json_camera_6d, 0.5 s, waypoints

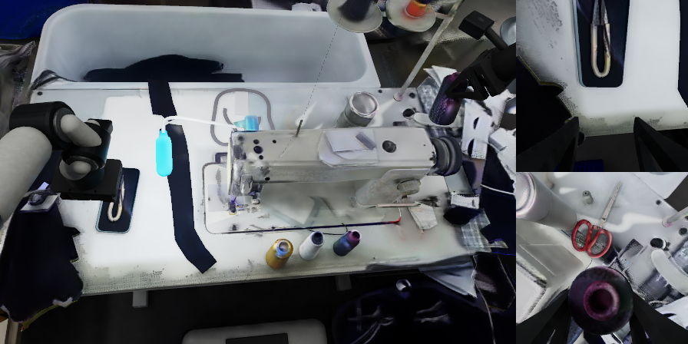R 394 -168 751, -42 20 89, 71 -54 45, 45. L -292 44 707, -10 44 89, 99 7 8, 44. Camera 827, 10 -43 -90
{"right": {"position": [0.394, -0.168, 0.751], "rotation": [-0.571, -0.816, -0.088, 0.707, -0.544, 0.451], "gripper": 0.045}, "left": {"position": [-0.292, 0.044, 0.707], "rotation": [0.025, -0.898, 0.440, 0.995, 0.066, 0.080], "gripper": 0.044}}

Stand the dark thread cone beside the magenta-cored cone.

{"right": {"position": [0.384, -0.107, 0.628], "rotation": [-0.793, -0.598, -0.119, 0.427, -0.684, 0.592], "gripper": 0.000}, "left": {"position": [-0.292, 0.043, 0.707], "rotation": [0.025, -0.898, 0.439, 0.995, 0.067, 0.080], "gripper": 0.045}}
